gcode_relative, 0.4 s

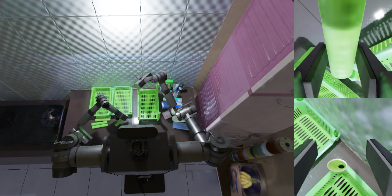R 652 17 233, 46 43 -77, 70 -71 2, 42. L 378 144 98, 3 -33 -94, 67 70 -23, 23. Camera -132 -33 1419, 46 -2 -89, -4 -100 0

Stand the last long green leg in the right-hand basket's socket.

T1 G91 G1 X0.0 Y0.0 Z0.0 A0.0 B0.0 C0.0 S42.1
T2 G91 G1 X-0.5 Y-1.4 Z-0.3 A2.7 B12.2 C35.2 S20.9
